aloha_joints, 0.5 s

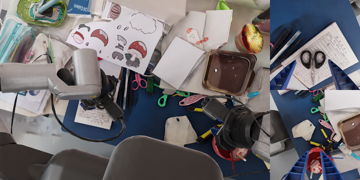R joints -74 -91 83 -141 102 -54 94, 247 -191 198, 9 24 -97, 93 -38 0, 29. L joints -44 56 -68 -112 -123 -71 -33, 258 170 34, -5 -7 -100, -84 54 0, 78. Camera 118 18 1152, 17 5 -98, 26 -96 0
[-0.767, 0.984, -1.188, -1.954, -2.148, -1.241, -0.575, 0.76, -1.293, -1.582, 1.441, -2.467, 1.788, -0.943, 1.643, 0.29]

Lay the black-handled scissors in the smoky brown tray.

[-0.796, 0.981, -1.245, -1.929, -2.145, -1.195, -0.586, 0.75, -1.293, -1.582, 1.441, -2.467, 1.788, -0.943, 1.643, 0.29]
